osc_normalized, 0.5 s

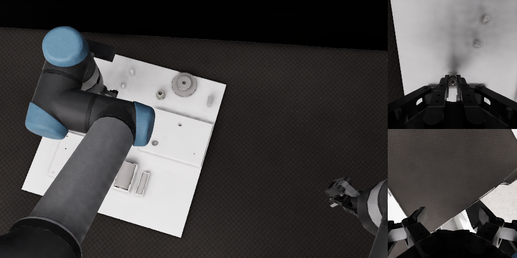R 328 -247 310, -1 -1 -100, -64 -77 1, 85. L 617 264 44, 1 0 -100, -25 -97 0, 12. Camera 239 20 1111, 28 1 -96, 4 -100 0

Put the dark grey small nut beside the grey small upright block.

[0.000, 0.000, 0.000, 0.000, 0.000, 0.000, -1.00, -0.001, 0.000, -0.003, 0.001, -0.004, 0.000, 0.34]
